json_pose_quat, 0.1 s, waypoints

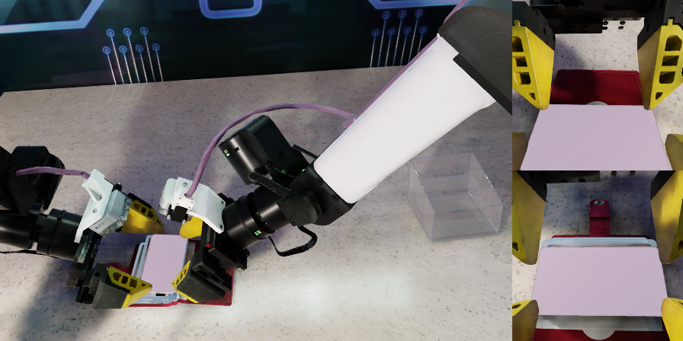R 234 85 35, 3 80 -60, 100 -5 -1, 84. L 236 131 40, -5 -90 -44, -100 6 -1, 94. Camera -125 -4 495, 75 -3 -66, -7 -100 -4
{"right": {"position": [0.234, 0.085, 0.035], "rotation": [0.310, -0.651, -0.616, -0.319], "gripper": 0.084}, "left": {"position": [0.236, 0.131, 0.040], "rotation": [0.382, 0.581, -0.619, 0.366], "gripper": 0.094}}

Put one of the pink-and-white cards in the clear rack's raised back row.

{"right": {"position": [0.234, 0.083, 0.034], "rotation": [0.311, -0.647, -0.619, -0.320], "gripper": 0.080}, "left": {"position": [0.239, 0.135, 0.033], "rotation": [0.379, 0.592, -0.617, 0.353], "gripper": 0.095}}
